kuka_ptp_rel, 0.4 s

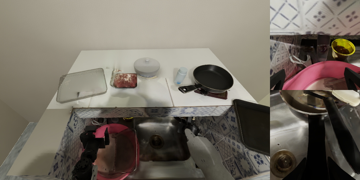R joints 4 -17 10 95 -51 -44 -44, 548 -283 240, 53 -18 -83, -33 -94 0, 32. L joints -30 3 4 -125 4 26 0, 453 256 415, 93 2 -35, 2 -100 0, 89. Torso joints -100. Base. Camera 159 60 1032, 69 0 -72, 0 -100 0

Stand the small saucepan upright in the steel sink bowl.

R: PTP_REL {A1 1.59, A2 -0.05, A3 -0.06, A4 3.43, A5 0.61, A6 0.51, A7 -1.22}
R: GRIP(0.0)
